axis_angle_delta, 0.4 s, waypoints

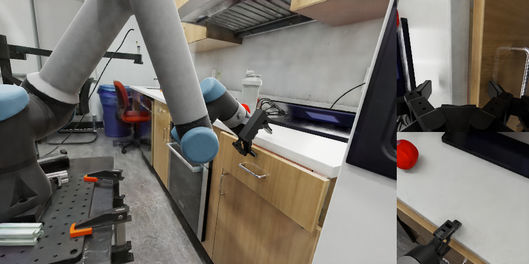R 669 30 -16, 81 8 -58, -58 -5 -81, 85. Camera 217 -464 175, 38 89 -26, 92 -38 7

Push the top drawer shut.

position: 2.6 0.3 0.2; rotation: -0.35 -0.75 0.56 0.2; gripper: 8.5
